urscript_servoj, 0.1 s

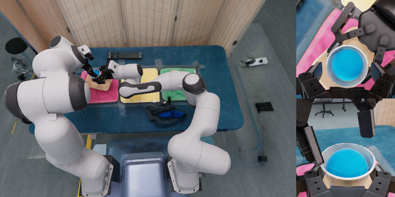R joints -22 91 68 -101 -57 180 -83, 566 284 117, 17 92 -36, 98 -18 0, 67. L joints -23 10 31 -128 -34 139 47, 565 288 165, 16 -26 -95, -85 -52 0, 75. Camera -119 -32 1081, 46 -3 -89, -4 -100 1
servoj([-0.3838, 1.5945, 1.1875, -1.7576, -0.9958, 3.1486, -1.4565]) # right
rq_move(54) # right
servoj([-0.4028, 0.1779, 0.5480, -2.2309, -0.5961, 2.4259, 0.8175]) # left
rq_move(30) # left

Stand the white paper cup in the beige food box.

servoj([-0.3830, 1.5998, 1.1866, -1.7552, -0.9965, 3.1488, -1.4611]) # right
servoj([-0.4001, 0.1226, 0.5721, -2.2286, -0.5331, 2.3819, 0.7847]) # left
